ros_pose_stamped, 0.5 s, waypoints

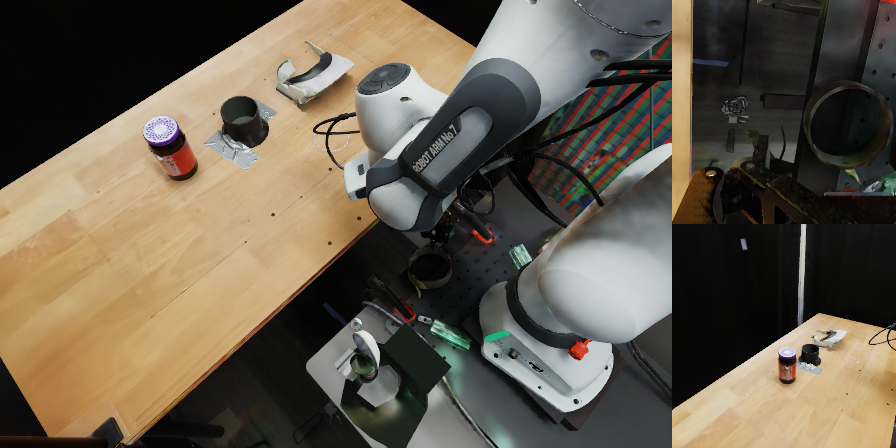R 218 37 57, -31 -7 -95, -93 -17 32, 88. Camera 61 362 770, 34 -29 -89, -65 -76 0
pose: {position: {x: 0.2183, y: 0.0374, z: 0.0566}, orientation: {x: 0.759, y: -0.630, z: -0.098, w: 0.127}}
gripper: {position: 0.0876}

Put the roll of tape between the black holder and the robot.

pose: {position: {x: 0.2264, y: 0.0443, z: 0.0564}, orientation: {x: 0.757, y: -0.637, z: -0.095, w: 0.112}}
